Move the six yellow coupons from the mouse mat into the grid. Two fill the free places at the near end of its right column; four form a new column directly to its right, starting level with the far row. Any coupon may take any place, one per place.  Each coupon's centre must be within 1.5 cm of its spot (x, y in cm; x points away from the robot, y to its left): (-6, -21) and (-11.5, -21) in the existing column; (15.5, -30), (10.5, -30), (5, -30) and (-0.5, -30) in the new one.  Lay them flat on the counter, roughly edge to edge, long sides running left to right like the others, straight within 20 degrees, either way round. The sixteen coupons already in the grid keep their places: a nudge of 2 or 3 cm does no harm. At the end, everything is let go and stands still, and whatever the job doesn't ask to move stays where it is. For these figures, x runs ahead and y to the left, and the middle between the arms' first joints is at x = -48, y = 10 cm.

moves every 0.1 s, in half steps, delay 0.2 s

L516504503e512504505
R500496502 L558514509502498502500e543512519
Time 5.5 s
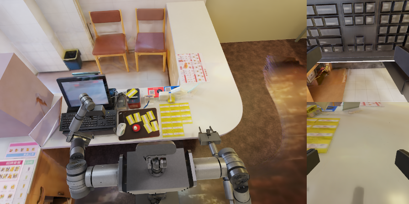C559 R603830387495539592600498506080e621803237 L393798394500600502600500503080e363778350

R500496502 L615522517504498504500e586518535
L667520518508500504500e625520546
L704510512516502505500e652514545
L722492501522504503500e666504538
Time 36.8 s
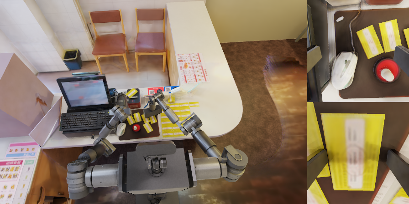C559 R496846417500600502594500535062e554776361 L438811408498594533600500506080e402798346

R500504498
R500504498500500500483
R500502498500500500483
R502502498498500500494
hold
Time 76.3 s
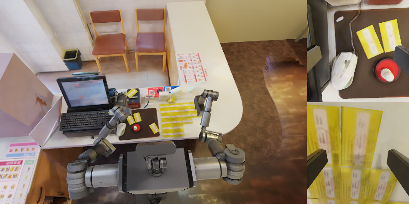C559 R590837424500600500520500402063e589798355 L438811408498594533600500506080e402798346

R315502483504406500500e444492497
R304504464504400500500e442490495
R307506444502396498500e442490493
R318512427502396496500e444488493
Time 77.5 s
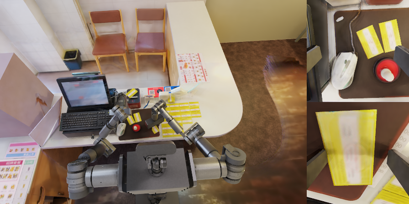C559 R500845392501600499587500550063e562794351 L438811408498594533600500506080e402798346

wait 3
R500502500
R500504500
R500504500
R500506500
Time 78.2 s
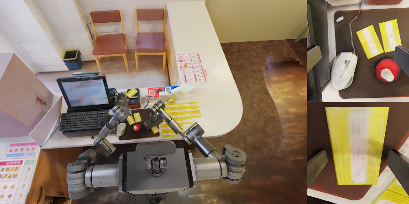C559 R500845392501600500586500550063e561794351 L438811408498594533600500506080e402798346

R500506500
R500506500
Re511498511
R502504500e511498511
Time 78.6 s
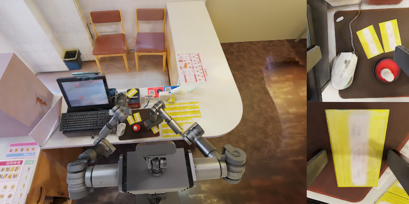C559 R499846393501600500586499550063e562794351 L438811408498594533600500506080e402798346

R504504506
R500504502
R500504500
R500500500
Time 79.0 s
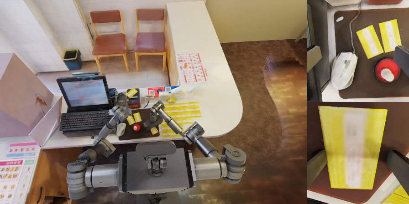C559 R498846391500600499586500551063e562793351 L438811408498594533600500506080e402798346

R500500500
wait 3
R500502500
R500502500500500500482
R500502500500500500482
R500500502500500500494
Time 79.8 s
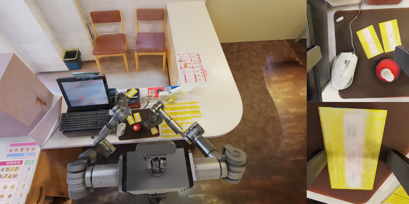C559 R498846391500600499586500550057e562793351 L438811408498594533600500506080e402798346

R500500500500500500495
R500500500500500500495
R500464500500500500505
R500426500
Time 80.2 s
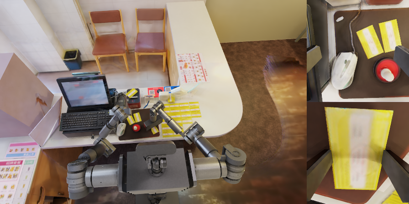C559 R498846392500600499586500550051e562793352 L438811408498594533600500506080e402798346

R498450504
R498486504
hold
hold
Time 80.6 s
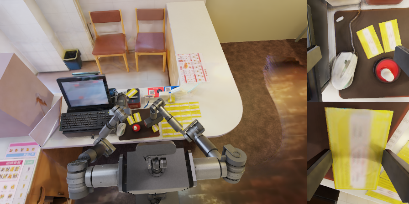C559 R500838393501600500586499550051e562790354 L438811408498594533600500506080e402798346

hold
R504500504500506502500e502502500
R519498515500520504500e510508499
R542496531500538506500e520516495
R567498544498558506500e531522492
R593502552496574508500e541528490
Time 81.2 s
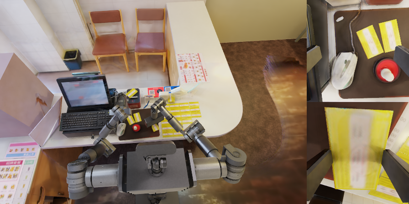C559 R501837395498600501591501541051e563792354 L438811408498594533600500506080e402798346

R621504557496584508500e551534487
R649510557496594506500e557536483
R673518550496602504500e563538478
R694522538494604500500e566536476
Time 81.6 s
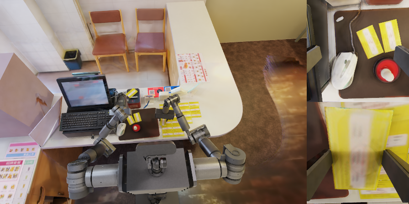C559 R527837408493600501596507473051e573798351 L438811408498594533600500506080e402798346

R701524520494604498500e566532476
R698524504494598498500e564530474
R685522489494588496500e558526475
R656518479496574494500e547520477
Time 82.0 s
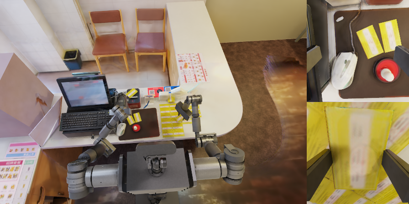C559 R564840414495600502556504417051e584804347 L438811408498594533600500506080e402798346

R618512477496554494500e535514482
R571508484498532498500e523508489
R526504496500510500500e510504497
R506500498
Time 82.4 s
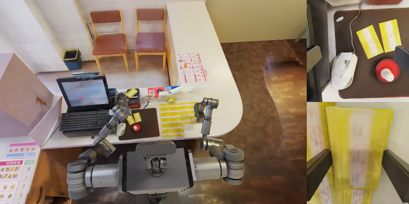C559 R593843411500600500510500400051e593808343 L438811408498594533600500506080e402798346

hold
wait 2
R500508500
R500516500
R500510498
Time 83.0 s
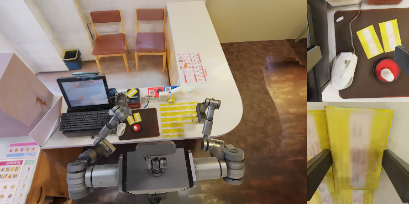C559 R595844410500600500507500400051e594808342 L438811408498594533600500506080e402798346

R500504498498500500514
R500502500500500500512
hold
hold
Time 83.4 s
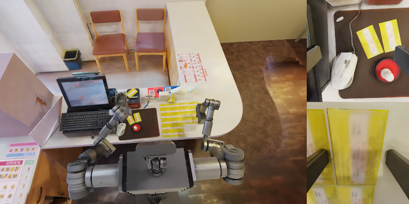C559 R595846410500600500507500400062e594809342 L438811408498594533600500506080e402798346

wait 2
R500464500
R500430500
R502452506
R502486506
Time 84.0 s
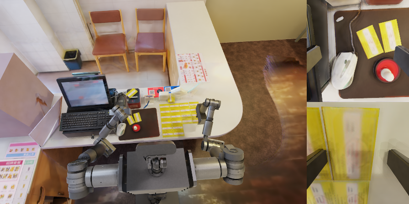C559 R595840408499600498507498400063e594808343 L438811408498594533600500506080e402798346

hold
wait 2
L512512507e504502498
L541544524500498500500e516508493
L570584540e531512488
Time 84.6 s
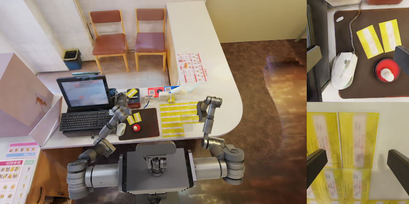C559 R595837410499600500507500400063e595806346 L439812409498594534600500505080e403799346

L588614543e539516482
L586624535e541516482
L571610522e535514484
L544572509e523508489
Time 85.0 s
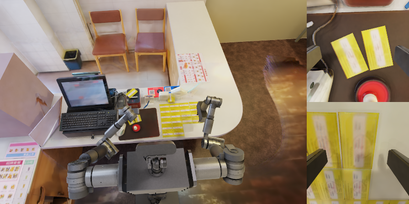C559 R595837410499600500507500400063e595806346 L453829418498594535600500506080e408801344

L516528499e510504495
L504504498
hold
hold
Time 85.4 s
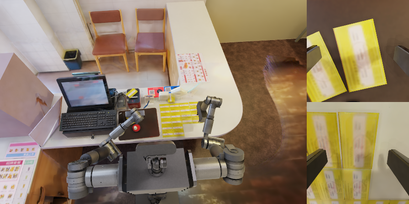C559 R595837410499600500507500400063e595806346 L461842420498594534600500506080e412802342

hold
L500502500500500500460
L502504500500502500460
L502506498500500500463
L500506498500500500478
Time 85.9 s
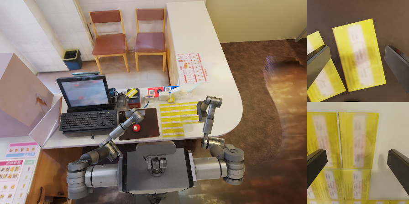C559 R595837410499600500507500400063e595806346 L461842420498594534600500506052e412802342

L502506498500500500492e483494509
L502506500e481492511
L496506502
hold
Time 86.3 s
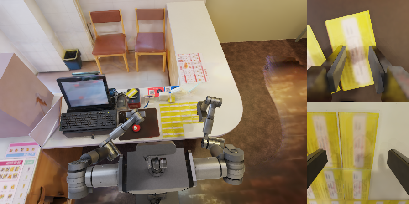C559 R595837410499600500507500400063e595806346 L463844419498594533600500506023e411802342

L500502500
L500504500
L500506500
L500506500
L500506500
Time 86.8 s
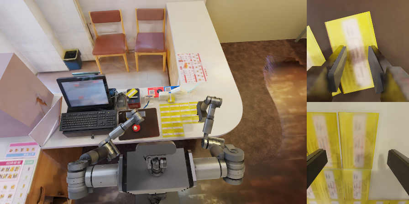C559 R595837410499600500507500400063e595806346 L462844419498594534600500506023e410802343

L500506500
L500506500
L500506500
L498504500
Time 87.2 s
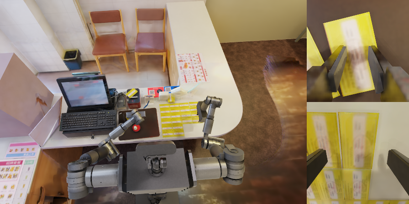C559 R595837410499600500507500400063e595806346 L463845420498594534600500506023e410802343

L498504500
L500506500
L500506500
L500508498
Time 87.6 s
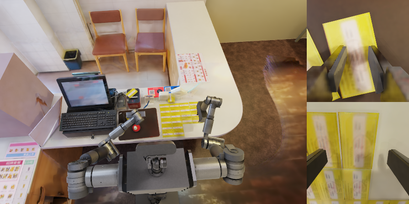C559 R595837410499600500507500400063e595806346 L462845420498594534600500506023e410802343

L500500500
L500500500
hold
hold
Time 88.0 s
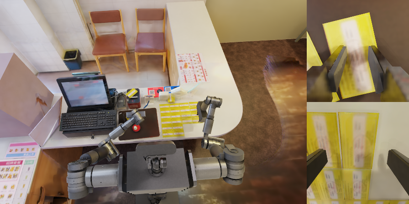C559 R595837410499600500507500400063e595806346 L462845420498594535600500506023e411802343

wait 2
L512504497
L524504495
L528502494
L529502492
L529504492
L529502492
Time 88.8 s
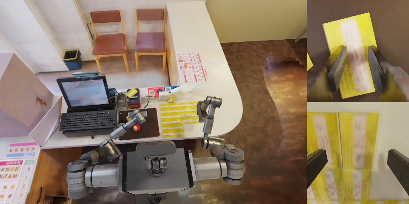C559 R595837410499600500507500400063e595806346 L467845420498594535600500506023e414801343

L529504492
L531504492
L520502493
L518502493
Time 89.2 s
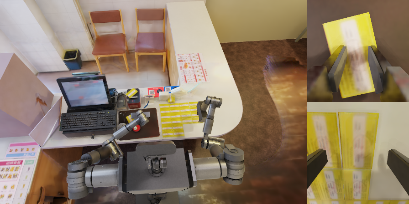C559 R595837410499600500507500400063e595806346 L473845419498594535600500506023e418801343

L524502493
L528504494
L529504492e512492505
L529502492e512492505
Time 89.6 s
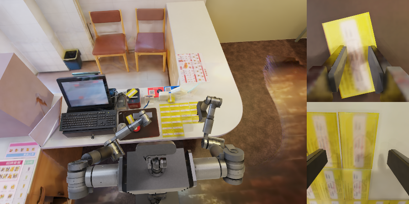C559 R595837410499600500507500400063e595806346 L478845418498594535600500506023e421800343

L526502494
L528502494
L528502494
L520502495
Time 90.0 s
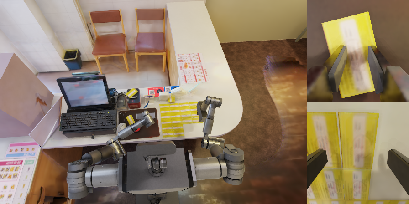C559 R595837410499600500507500400063e595806346 L483845417498594535600500506023e425799344

L520502493
L524502493
L528502494
L528504494
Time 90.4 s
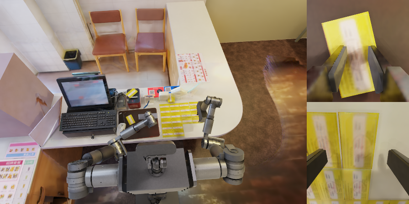C559 R595837410499600500507500400063e595806346 L489845415498594535600500506023e429797344

L528502494
L529502492
L527502492
L514454495
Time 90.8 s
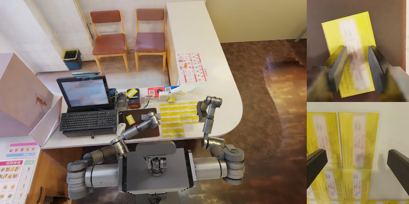C559 R595837410499600500507500400063e595806346 L495845414498594535600500506023e433795344

L504406498
L506434504
L506482504
hold
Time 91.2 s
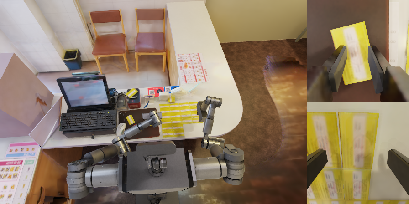C559 R595837410499600500507500400063e595806346 L496834413498594534600500506023e436793346

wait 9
L482506501e486510497
L430524506496500498500e451534487
L367540510e412558471
L319544509e384570455
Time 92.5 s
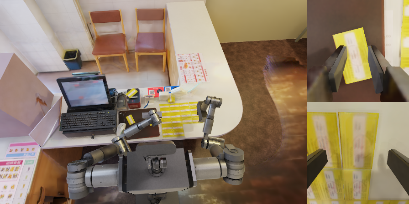C559 R595837410499600500507500400063e595806346 L491836414499594533600499505023e430795344

L302538502e377564447
L322524497502498502500e391548449
L380512495e426528463
L450508495e469512484
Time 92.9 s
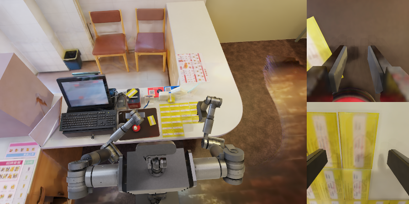C559 R595837410499600500507500400063e595806346 L454842415499594533600499505023e412806337

L488502499
hold
hold
hold
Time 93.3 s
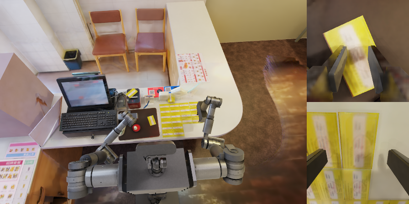C559 R595837410499600500507500400063e594806346 L447843415498594534600500506023e405809334

R486500505500494500500e494498504
R445502521500476502500e481490511
R392502536502452506500e465482522
R345500543504432508500e448474529
R307500539504418508500e436464532
R284498527504408506500e428456536
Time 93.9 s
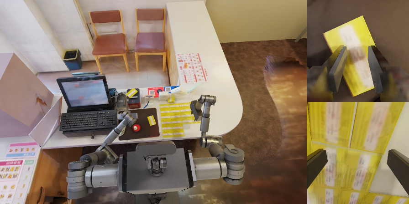C559 R576839416496600500539501408063e588803349 L447843415498594534600500506023e405809334

R277496509506402504500e422448535
R284498489506402502500e420444531
R305506474504408498500e422440527
R334510468504416494500e426440524
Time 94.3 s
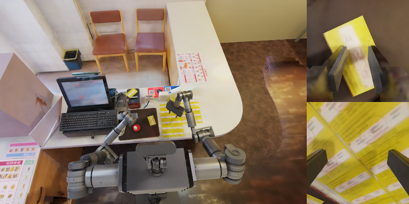C559 R535840419492600499586506450063e575795355 L447843415498594534600500506023e405809334

R368512468504428492500e433442516
R401514474505440490500e443448511
R431512482505452490500e453456507
R457508489504466492500e468468504
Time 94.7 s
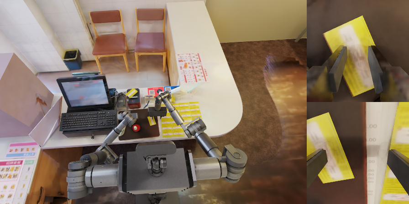C559 R502843412496600497600504509063e561784360 L447843415498594534600500506023e405809334

R476504495502482496500e482484501
R492502500502494498500e494494500
hold
hold
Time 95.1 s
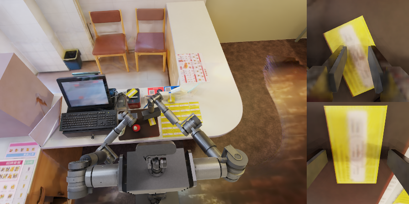C559 R494845410500600499595500530063e555777361 L447843415498594534600500506023e405809334

hold
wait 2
R500504500
R500506500
R500506500
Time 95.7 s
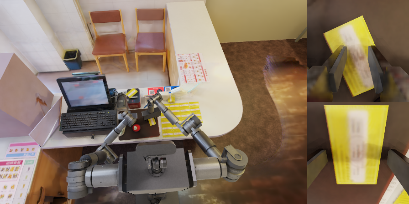C559 R494845410501600500595500530063e555777361 L447843415498594534600500506023e405809334

R500504500
R500504498
R500504498
R500504500
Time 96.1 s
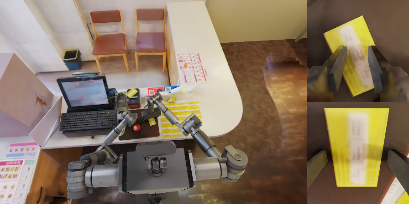C559 R494846411500600500595500530063e554777361 L447843415498594534600500506023e405809334

R500506500
R500506500
R500504500
R500504500
R500506500
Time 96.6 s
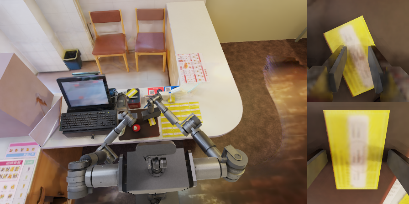C559 R494846411500600500595500530063e554777360 L447843415498594534600500506023e405809334

R500506498e493504490
R500500500
R500500500
hold
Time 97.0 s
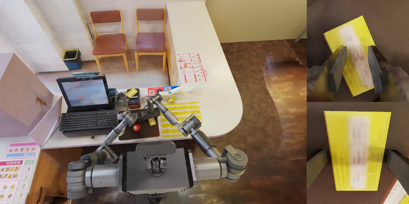C559 R493846411500600500595500531063e554778360 L447843415498594534600500506023e405809334

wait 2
R500502500
R500502500502500500482
R500502500502500498482
R502502498500498498494
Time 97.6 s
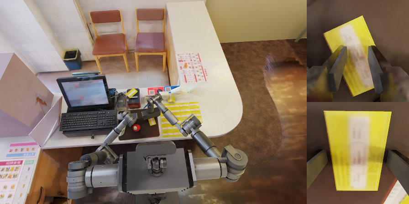C559 R493846411500600501595500531051e553778359 L447843415498594534600500506023e405809334

R502500500500500500495
R500502500500500500495
R500460500500500500505
R500418500
R498406504
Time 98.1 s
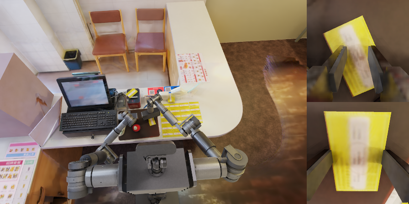C559 R493846410501600500595499531051e553777360 L447843415498594534600500506023e405809334

R498402504
R498444504
R498484506
hold
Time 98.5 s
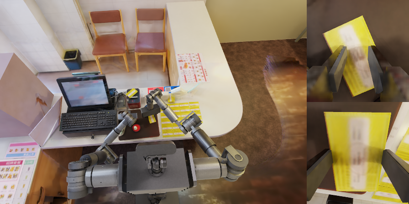C559 R493827411501600501595498531051e553772363 L447843415498594534600500506023e405809334

hold
R502502500500502500500e504504500
R512504501498510502500e510512499
R524506499498522504500e522526497
R536514498496534506500e534540496
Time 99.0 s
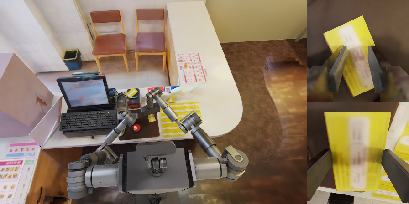C559 R494827411500600501596499529051e554773363 L447843415498594534600500506023e405809334

R552518499496544508500e543550491
R568522498494552508500e551560485
R582528495492560506500e557564481
R597532494494566504500e564568476
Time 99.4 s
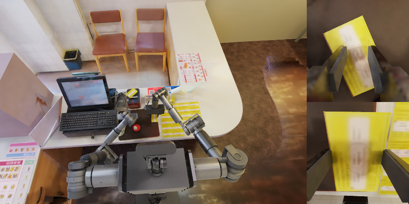C559 R504829411495600498600505496051e562782361 L447843415498594534600500506023e405809334

R611534491494570502500e570570468
R623536485494572502500e573570460
R631536480494574500500e575568454
R636536472494574496500e573562450
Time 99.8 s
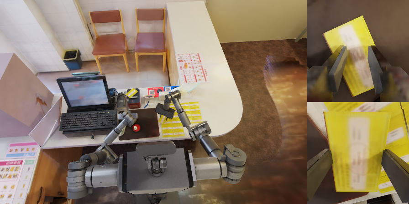C559 R523834409492600497587506451051e573793356 L447843415498594534600500506023e405809334

R636534468496572494500e571556448
R630530464498568492500e567550446
R621524459498560492500e561542448
R605518460500552492500e555534453
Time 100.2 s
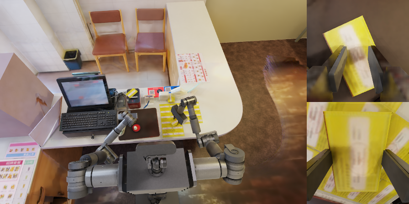C559 R551840404494600498547502412051e588806346 L447843415498594534600500506023e405809334

R586514465500544492500e544524461
R564508472500530494500e532516470
R537506482500516496500e519510483
R514504493500506498500e508504492
